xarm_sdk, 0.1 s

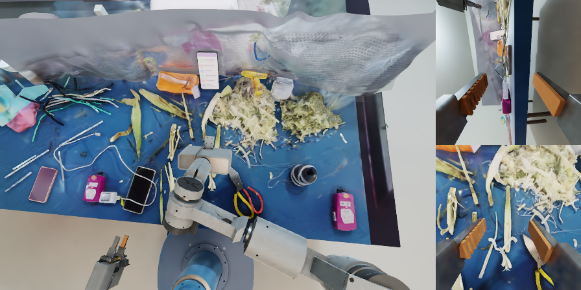R 511 -58 133, 50 -2 -86, -4 -100 -1, 52. L 190 254 15, 98 -18 -9, -8 2 -100, 54. Camera 339 -148 800, 27 10 -96, 8 -99 -9
right.set_servo_cartesian([511.3, -58.2, 133.1, -179.5, -30.2, -2.8])
right.set_gripper_position(647)
left.set_servo_cartesian([189.5, 253.9, 14.5, -94.9, 0.0, -100.5])
left.set_gripper_position(669)

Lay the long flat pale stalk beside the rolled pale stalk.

right.set_servo_cartesian([511.2, -58.1, 133.1, -179.6, -30.2, -2.9])
right.set_gripper_position(634)
left.set_servo_cartesian([189.6, 252.4, 16.8, -94.8, -0.2, -100.5])
left.set_gripper_position(671)
